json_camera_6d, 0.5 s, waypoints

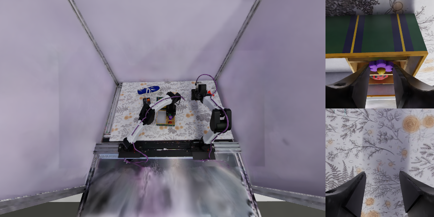R 309 -107 1031, -2 -25 97, 100 -5 1, 50. L 76 75 1013, 5 58 82, 100 3 -9, 32. Camera 958, -2 -50 -86
{"right": {"position": [0.309, -0.107, 1.031], "rotation": [-0.050, -0.967, -0.249, 0.998, -0.054, 0.010], "gripper": 0.050}, "left": {"position": [0.076, 0.075, 1.013], "rotation": [0.075, -0.817, 0.571, 0.996, 0.031, -0.086], "gripper": 0.032}}

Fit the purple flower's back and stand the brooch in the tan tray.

{"right": {"position": [0.308, -0.106, 1.031], "rotation": [-0.052, -0.967, -0.249, 0.998, -0.058, 0.017], "gripper": 0.050}, "left": {"position": [0.070, 0.082, 1.007], "rotation": [0.073, -0.787, 0.613, 0.997, 0.039, -0.069], "gripper": 0.000}}
